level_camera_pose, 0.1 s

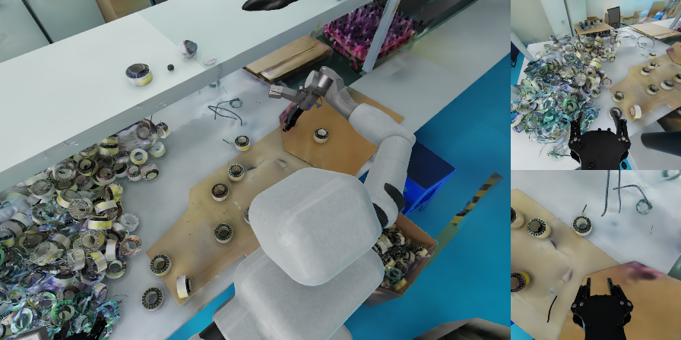R 130 916 815, -35 93 8, 22 -1 98, 39. L -411 777 68, -24 55 80, 96 0 29, 70. Camera 1032, 0 84 54, 100 0 0
R532729454465593508522499598039 L397694267476555580596500529070

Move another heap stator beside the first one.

R549729458468594508524500597040
